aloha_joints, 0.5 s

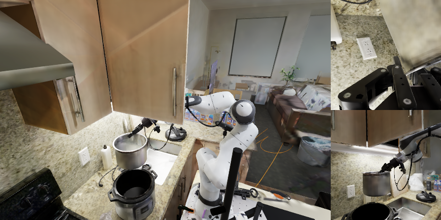R joints 37 -42 -45 -147 26 150 -45, 516 -12 540, 61 54 -58, -42 84 34, 11. Camera -11 709 1081, 34 -86 -39, -93 -37 0
[0.638, -0.736, -0.792, -2.564, 0.450, 2.624, -0.794, 0.13]

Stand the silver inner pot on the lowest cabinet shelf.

[0.310, -0.815, -0.605, -2.542, 0.354, 2.563, -0.542, 0.00]
